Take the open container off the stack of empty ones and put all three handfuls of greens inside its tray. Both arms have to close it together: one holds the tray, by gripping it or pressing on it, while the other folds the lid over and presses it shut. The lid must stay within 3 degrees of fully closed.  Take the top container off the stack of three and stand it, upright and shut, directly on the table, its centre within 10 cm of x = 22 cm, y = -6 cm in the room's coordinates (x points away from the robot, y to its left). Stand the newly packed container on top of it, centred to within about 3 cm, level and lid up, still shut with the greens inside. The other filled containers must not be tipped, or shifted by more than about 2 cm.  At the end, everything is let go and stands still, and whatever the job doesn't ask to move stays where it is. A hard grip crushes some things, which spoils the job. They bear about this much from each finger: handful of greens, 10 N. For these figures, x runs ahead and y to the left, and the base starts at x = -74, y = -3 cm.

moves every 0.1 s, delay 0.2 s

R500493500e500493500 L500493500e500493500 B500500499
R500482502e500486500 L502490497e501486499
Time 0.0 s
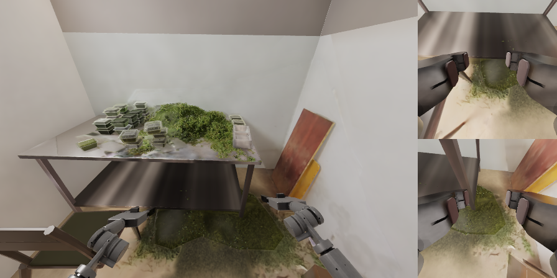C529 R614708419504568573600496498101e618648258 L395726405499568573600501501102e390651242 E500530

R500479502e500482500 L502487497e501482499
R500480502e500482500 L502485498e501482499
R500480502e500482501 L502485498e501482499
R500479501e500482500 L501485498e500482499
R500480501e500482500 L501485498e500483499
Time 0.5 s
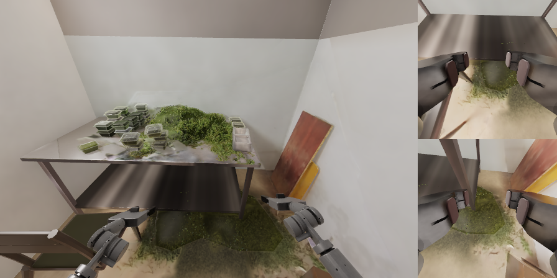C529 R615707419505568573600495498101e619647258 L397724406499568573600501501102e392651242 E500530

R500480501e500482500 L501485498e501483499
R501480502e500482500 L501485498e501482499
R500480502e500482501 L502485498e501482499
R500480501e500482500 L502485498e500483500
R500480501e500482500 L502485498e500482500
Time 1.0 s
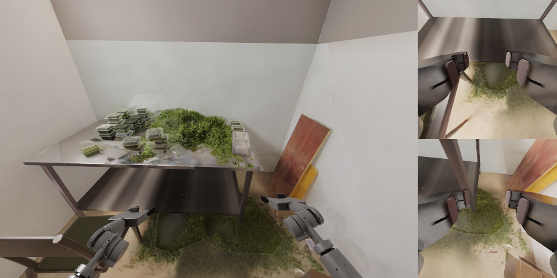C530 R611711415505568573600495498101e615651254 L393728403499568573600501500102e387654239 E500530

R500479502e500482501 L500484499e500482500
R500480501e500482500 L500484499e501482500
R500480501e500482500 L501484499e501482500
R500480502e500482501 L501484499e500483500
R500480502e500482501 L501484499e500483500
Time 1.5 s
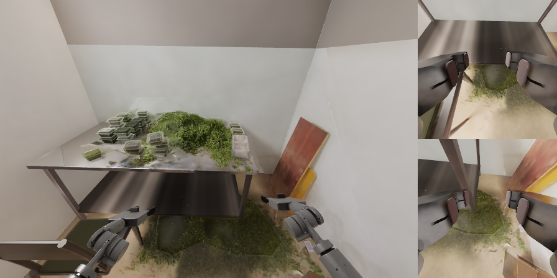C530 R615711417505568573600495498101e618651256 L396729405499568573600501501102e390655241 E500530

R500479502e500482500 L501484499e500482500
R500479501e500482500 L501484499e500482500
R500480501e500482500 L501484499e500482500
R500480501e500482500 L500484499e500482499
R500479502e500482501 L500484498e501482499
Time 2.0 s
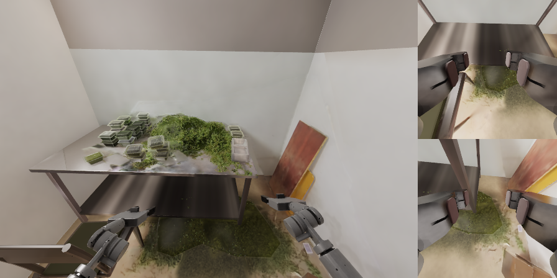C530 R612714417505568573600495497101e615654256 L394731406499568573600501500102e387657242 E500530

R500480502e500482501 L501484499e501483499
R500480502e500482500 L501484499e500483500
R500480501e500482500 L500484499e500482500
R500480501e500482500 L500483499e500482500
R500480501e500482500 L501483499e500482500
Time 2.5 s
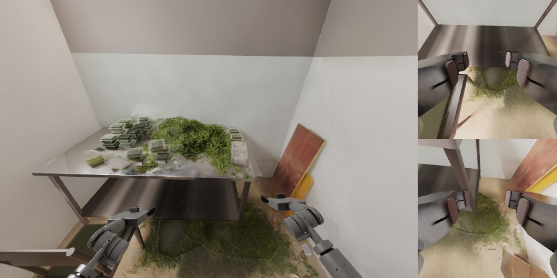C530 R613713415505568573600495497101e616653254 L395730403499568573600501500102e388656240 E500530

R500479502e500482501 L501484499e500483500
R501479502e500482501 L501484499e501483500
R501488501e500489500 L501491499e501490499
R500495501e500496500 L500498498e500496499
R500498501e500499500 L500501498e500500499
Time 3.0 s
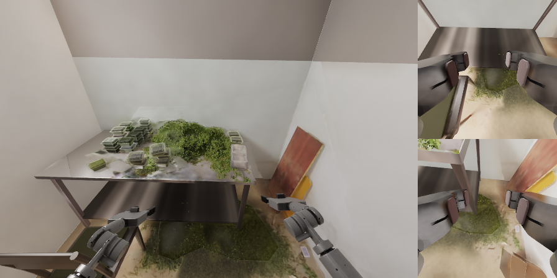C529 R615714414505568573600496497101e618654253 L397731402499568574600501500102e391657239 E500530

R500498501e500500500 L501502499e500500500
R500498501e500500500 L501502499e500500500
L501501499
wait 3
R500493500499501500500 L500493502
R500486499499502501500 L500486503499502500500
R499471500498504502500e514493516 L501470508498504500500
R499462500497506502500e518489525 L499457512498505501500
R497449506497506501500 L502444515499506501500
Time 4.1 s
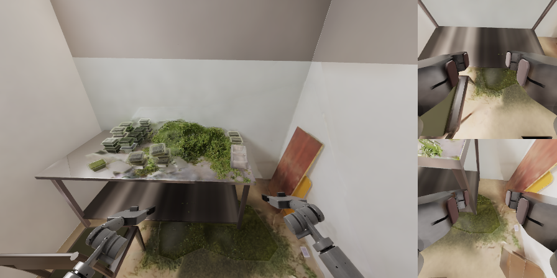C529 R615710413506570571600497495101e618653256 L397728402501569572600500499102e388657241 E500530

R494441508496507502500 L504438515498507500500
R490440515497506503500e494475555 L507435516498508500500
R484441522497505503500e495466556 L508435515498508501500
R482443528497503501500 L514433514499508501500
R478446532498502501500 L520432512499507499500e637480563
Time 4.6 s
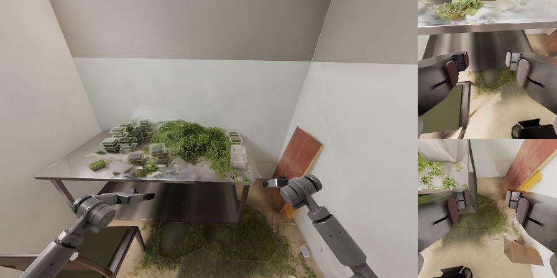C529 R612684417511576564599500483101e619644278 L399699408509573567599501486102e378651260 E500530

R480455530499502501500 L537435506497507495500e587465564
R482464526498501500500 L534435508498507497500
R487474519 L528437507499508500500
R491481513 L528439505499508501500e486469544
R496492506 L526447504499507501500e484471536
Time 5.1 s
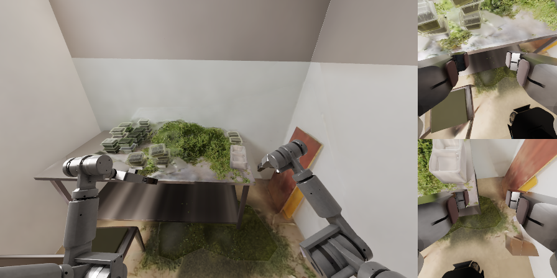C530 R601660432513579560598500480101e609624304 L407666411517577562596500473102e412637288 E500530

R498498501 L521455503499506501500
L516468502499504500500
L511478502499503500500
L506489501e491493507
L501496501e491500501
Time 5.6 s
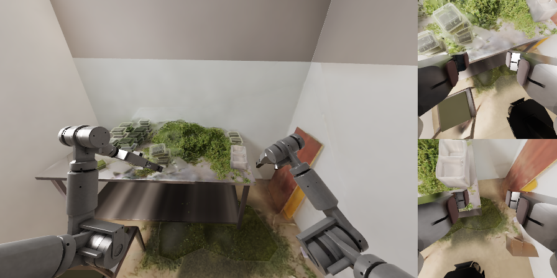C530 R600657435513579560598500480101e608621307 L418644412523578558593501462102e408624304 E500530

hold
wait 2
B505502500
B509503500
B514505500
B517506500
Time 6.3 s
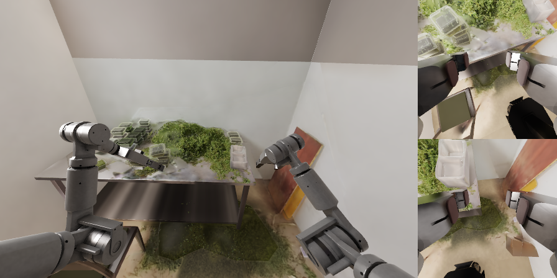C530 R600657435513579560598500480101e608621308 L420642412524579557592500461102e406622306 E500530

B518507500
B518507500
B518507500
B518507500
B519506500
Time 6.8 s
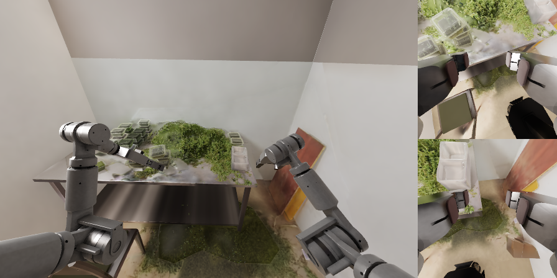C529 R598654436513579560598500479101e604618309 L418639416525579557592500460102e403619310 E500530

B519506500
B519506500
B518507500
B518507500
B518507500
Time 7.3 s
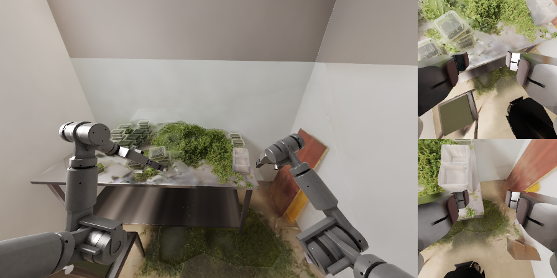C530 R600655435513579560598500479101e606618308 L421639416525579557592500460102e405620309 E500530

B518507500
B518507500
B518507500
B518507500
B519507500
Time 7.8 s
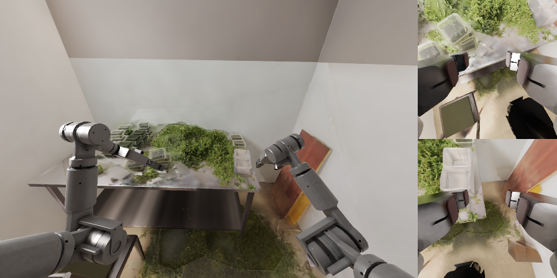C529 R601656436512579560598500481101e610619309 L421640412523579557593500462102e409621305 E500530

B519507500
B519507500
B518507500
B518507500
B518506500
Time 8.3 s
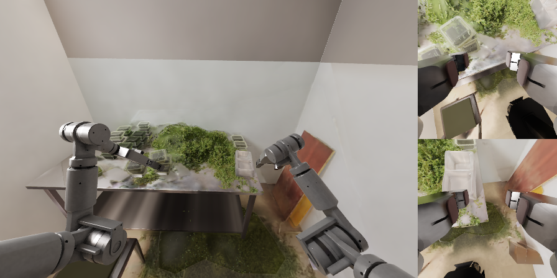C530 R600660431513579560598500480101e607623304 L420644410524579557592500461102e406625303 E500530

B518506500
B518506500
B518507500
B518507500
B518507500
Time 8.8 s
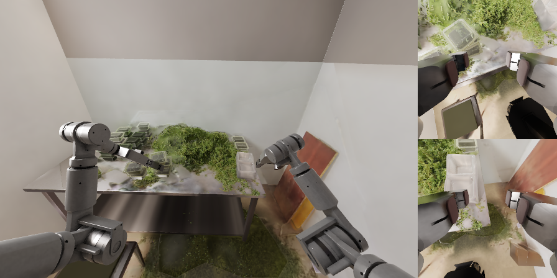C529 R600656436513579560598500479101e606620309 L420641416525579557592500460102e405621309 E500530

B519507500
B519507500
B519507500
B518507500
B518507500
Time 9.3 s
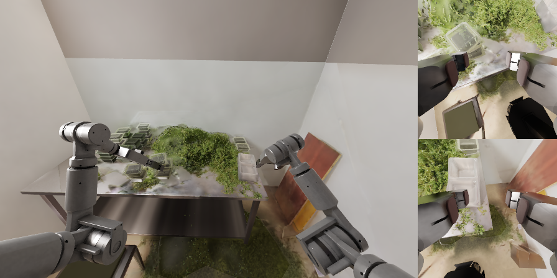C529 R600656435513579560598500479101e606620307 L420641415525579557592500460102e405621308 E500530

B518507500
B518507500
B518507500
B518507500
B518506500
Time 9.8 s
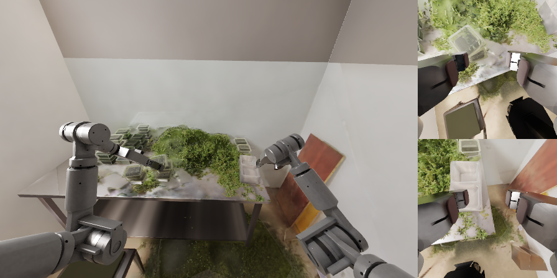C529 R601656437513579560598500479101e608619310 L422640417524579557592500460102e407621310 E500530

B519506500
B519506500
B519507500
B518507500
B518507500
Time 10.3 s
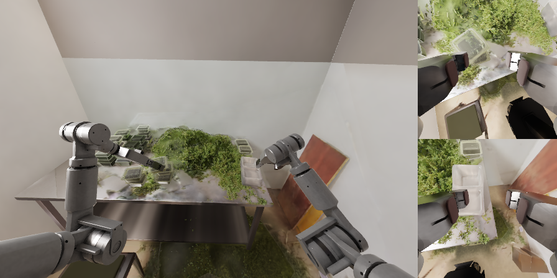C529 R601655437512579560598500480101e609618310 L422639415524579557592500461102e408620308 E500530

B518507500
B518507500
B518507500
B519507500
B519507500
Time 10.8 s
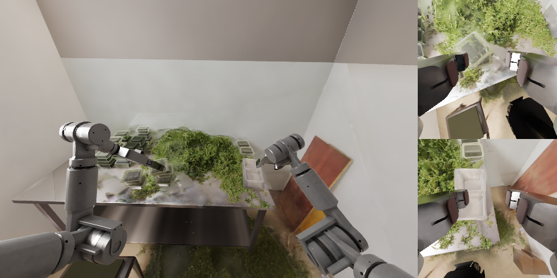C529 R601656438513579560598500479101e608619310 L421641416524579557592500460102e407621310 E500530

B519507500
B518507500
B518507500
B518506500
B518506500
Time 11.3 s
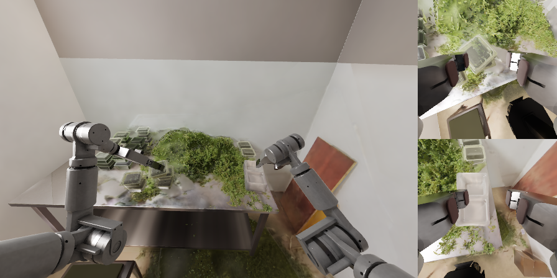C530 R597658434514579560598500479101e603621307 L418642415525579557592500460102e402623308 E500530

B518506500
B518507500
B518507500
B518507500
B519507500
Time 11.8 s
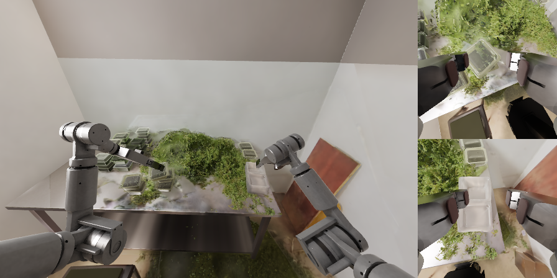C529 R600655438513579560598500480101e608618311 L421639416524579557592500461102e407620310 E500530

B519507500
B519507500
B514505500
B509504500
hold
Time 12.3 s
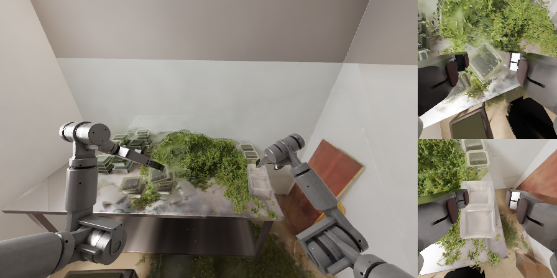C529 R601659437513579560598500479101e607622309 L421644417525579557592500460102e406624310 E500530

hold
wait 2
R503504503499501501500 L500501501501503500500
R505507507 L501502502501506500500
R510515512498501500500 L501506504500512500500
R514521517497501500500 L501507506500518499500
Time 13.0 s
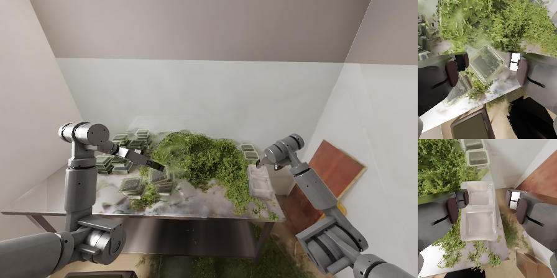C529 R601657436513579559598500479101e607618309 L421640415526578557591501457102e404620309 E500530

R516522519 L499508508501522499500e462486510
R515521518498501501500 L501510509501525499500
R512517513 L498510510500525499500
R508510509498501500500 L498509510500525499500
R504505504 L498507509500522499500
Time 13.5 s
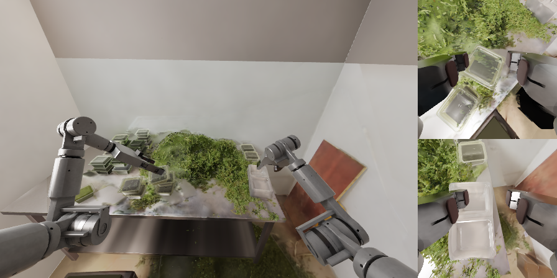C529 R607668445513582556597500477101e609615311 L423646418547577542566501425102e389613313 E500530

Re506497501 L499506508500518499500
Re507499500 L500503506500513500500
L500501504500508500500
L500500502500504500500
L499498501
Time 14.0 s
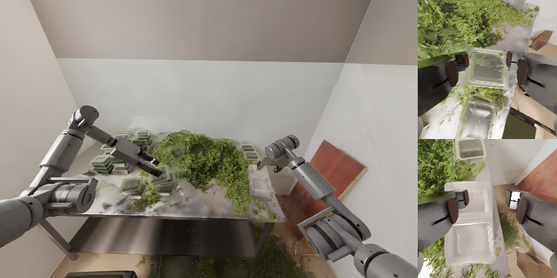C529 R608670446513583554597500477101e610612313 L424650422560577524536501407102e377593322 E500530

hold
hold
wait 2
R500505500500500500493 L501504500
R502511500500500500493 L502509499500501500500
R502516499500500500487 L502512499500502500500
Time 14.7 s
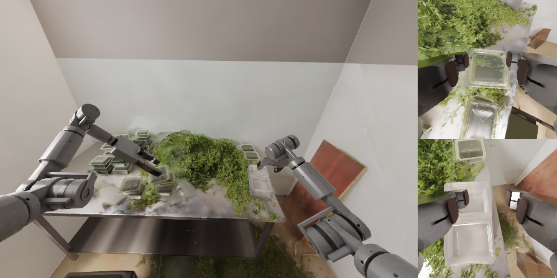C529 R608670447513583555597500477095e610612313 L424650423560577523534501406102e376589323 E500530

R502518499500500500487 L502513499
R501514499500500500487 L501510499
R501510499500500500487 L500509499
R500505500 L500506499500501500493
R500502501500500500487 L500502500500501500493
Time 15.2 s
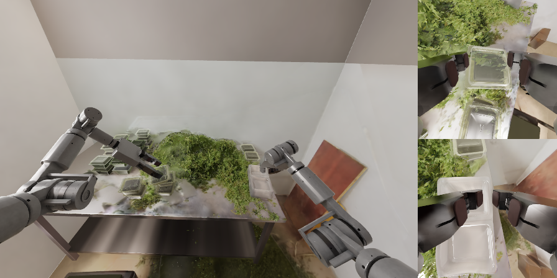C529 R608677447512583555597501477048e610615311 L424654423561576522533501406102e376590323 E500530

R500500502500500500487 L500500500500500500487
R500500501500500500489 L500501499500500500487e495502498
R500500501500500500487 L500501499500500500487e494501498
L499501500500500500487
R500500501500500500492 L499501500499500500493
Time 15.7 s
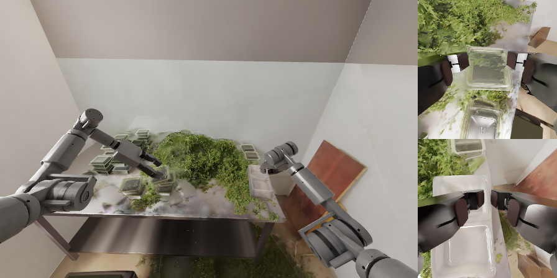C529 R609678447513583555597500477032e611615311 L425655423561576522531502405085e375590323 E500530

R500500501500500500491 L500501499499500500493
L500500499500499500493e500503499
hold
L500500500
L500499500
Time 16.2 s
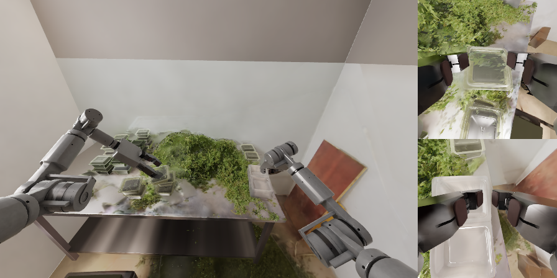C529 R609678447513583555597500477031e611615311 L425655423561576522531502405085e375590322 E500530

L500495500
L500491500
L500484500
L500480500
L500482501
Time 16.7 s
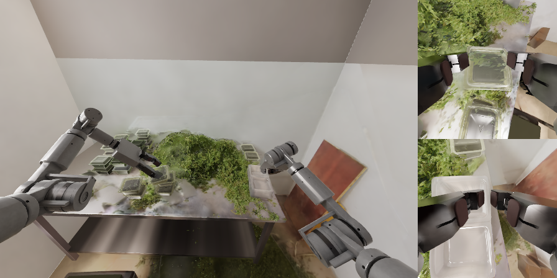C529 R610678447513583555597500477028e611615311 L425653422561576521532501405085e375590323 E500530

L500487501
R500499500500500500505e504497501 L500493500
Re504497501
Le495498499
R499500500500500500505 Le495497500
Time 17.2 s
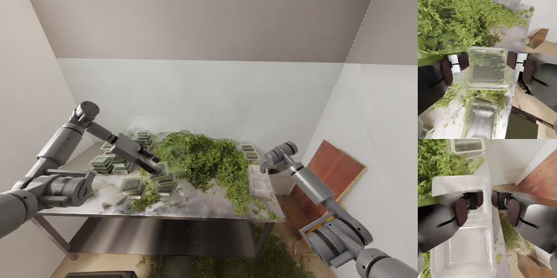C529 R609678447513583555597500477028e611615311 L425647423561576522532501405085e375587323 E500530

hold
hold
R500499501
R500499502500500500495
R501500503500500500492
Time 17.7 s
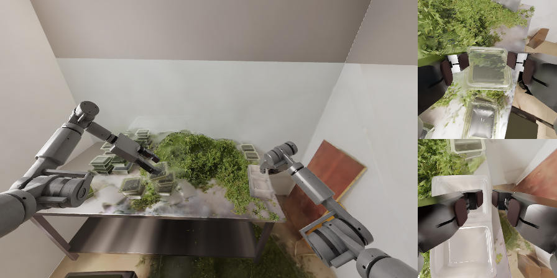C529 R609678447513583555597500477031e611615311 L424647423561577522532501405085e374586323 E500530

R501500503
R501500503
R500500503
R500499502
R501499502
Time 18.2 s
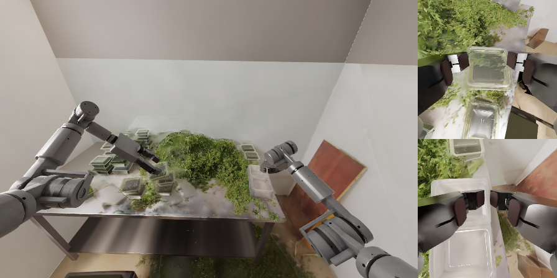C529 R610678449513582555597500476021e611614312 L425647422561576522532501405085e373586323 E500530

hold
R500500501
hold
hold
hold
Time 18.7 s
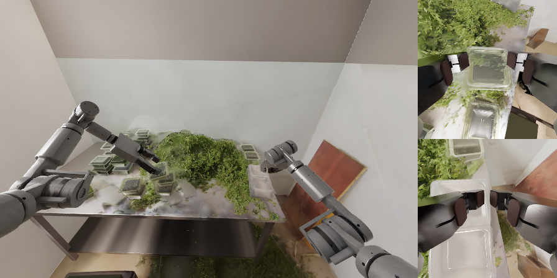C529 R611678450513582555597500476021e611613312 L425647422561576522532501405085e373586323 E500530

hold
R499500498
R499500496
R499499496500500500509
R500500495500500500509
R499500498
R500500500
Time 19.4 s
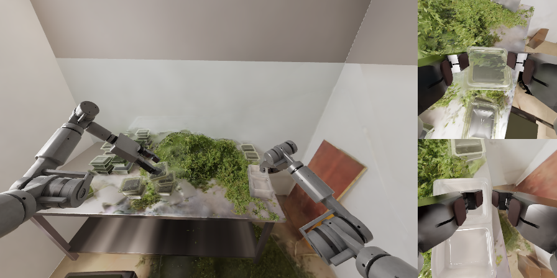C529 R609678448513582555597500477029e611614312 L425647422561576522532501405085e373586323 E500530

R500500502500500500492
R500500503500500500494
R500500503
R501500503
R501500502500500500495
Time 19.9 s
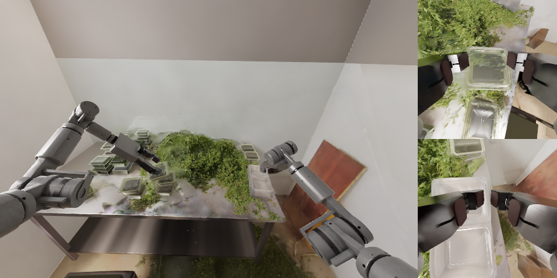C529 R610678449513582555597500477023e611614312 L425647422561576522532501405085e373586323 E500530

R500500502
hold
hold
hold
hold
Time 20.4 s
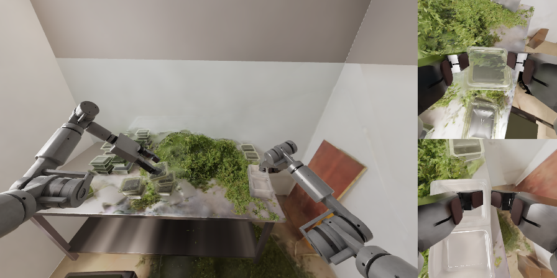C529 R610678450513582555597500476018e611613312 L425647422561576522532501405085e373586323 E500530

hold
hold
hold
hold
hold
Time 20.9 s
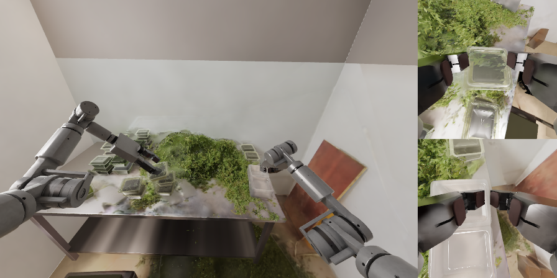C529 R610678450513582555597500476017e611613312 L425647422561576522532501405085e373586323 E500530

R500498500
R500497500
R500497501
R500496501
R500490500
R500486500
R500478501
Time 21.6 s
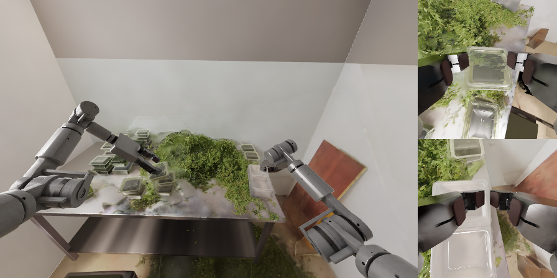C529 R610676450513582555597500477017e611612313 L425647422561576522532501405085e373586323 E500530

R500473501
R499475501
R499482501
R500490501
R500496501
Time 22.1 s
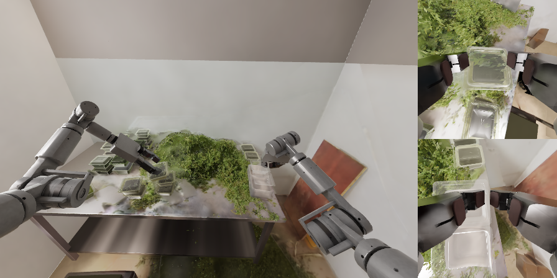C529 R610666450513582555597500477017e611608315 L425647422561576522532501405085e373587323 E500530

hold
hold
L508500499
L515499498
L531500496
L544500495
